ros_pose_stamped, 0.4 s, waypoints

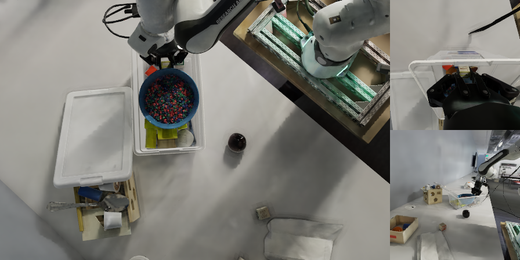R 392 -330 64, 18 20 -96, -71 70 2, 31. Camera 592 -45 1204, -10 -8 -99, -67 74 0
pose: {position: {x: 0.3916, y: -0.3305, z: 0.0640}, orientation: {x: -0.383, y: 0.914, z: 0.060, w: 0.121}}
gripper: {position: 0.0306}

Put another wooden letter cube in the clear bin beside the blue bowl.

pose: {position: {x: 0.3996, y: -0.3339, z: 0.0406}, orientation: {x: -0.377, y: 0.917, z: 0.048, w: 0.121}}
gripper: {position: 0.0002}
